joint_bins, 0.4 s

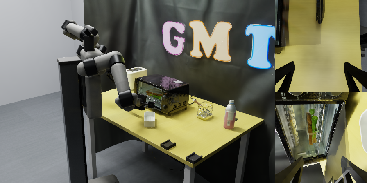R joints -15 59 -73 -130 117 -29 -4, 352 9 124, 73 61 -30, -24 -18 -95, 57. L joints -63 114 -86 -133 27 4 -44, 238 269 215, 16 -47 -87, -94 -33 0, 78. Camera -350 -1635 851, 34 87 -34, 93 -37 0

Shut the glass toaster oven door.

125 107 161 134 136 146 137 159 128 128 128 128 128 128 128 222
